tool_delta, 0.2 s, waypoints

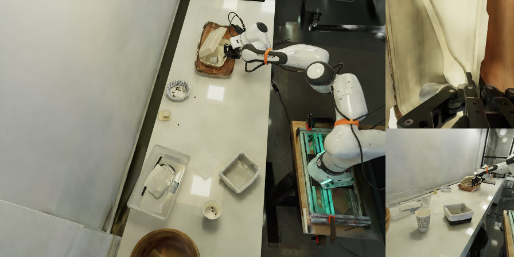R 211 1239 1155, -45 87 21, 80 50 -34, 7. Camera 1303, 0 89 46, 100 0 0

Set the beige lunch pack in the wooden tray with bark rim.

R515513510500501504509
